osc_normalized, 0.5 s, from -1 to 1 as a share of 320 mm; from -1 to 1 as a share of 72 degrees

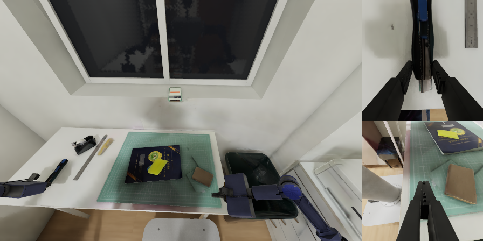R 301 -152 78, 12 76 -64, 99 -14 1, 0. L 356 696 42, 47 -2 -88, -5 -100 0, 27. Base. Camera 131 0 713, 72 1 -69, 1 -100 0

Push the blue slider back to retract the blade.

[0.000, 0.000, 0.000, 0.000, 0.000, 0.000, 1.00, -0.007, 0.013, -0.026, -0.001, -0.001, 0.007, 1.00, 0.000, 0.000, 0.001]
